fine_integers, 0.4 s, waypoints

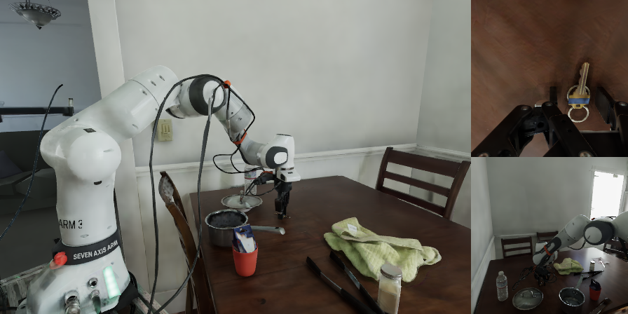R 713 -35 11, -3 0 -100, 95 31 -3, 46. Camera -137 -623 498, 68 70 -22, 71 -71 -3
71253,-3529,1144,-18255,-25280,281,4567

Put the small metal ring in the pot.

71112,-3537,1613,-18241,-25282,286,18
